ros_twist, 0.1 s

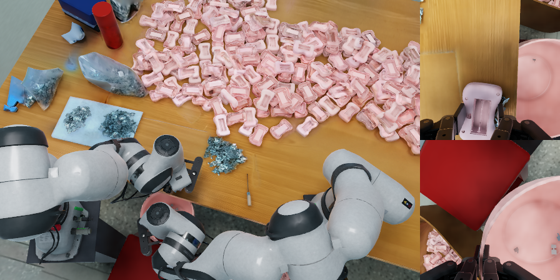R -84 90 -68, -8 -3 -100, 97 21 -9, 7. L 119 79 18, 1 1 -100, -95 31 0, 47. Camera -264 -29 1292, 39 -2 -92, -2 -100 1

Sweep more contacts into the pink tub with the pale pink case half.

right_twist: {linear: {x: 0.000, y: 0.000, z: 0.000}, angular: {x: 0.00, y: 0.00, z: 0.00}}
right_gripper: {position: 0.000}
left_twist: {linear: {x: -0.042, y: 0.015, z: -0.001}, angular: {x: 0.00, y: 0.00, z: 0.00}}
left_gripper: {position: 0.047}
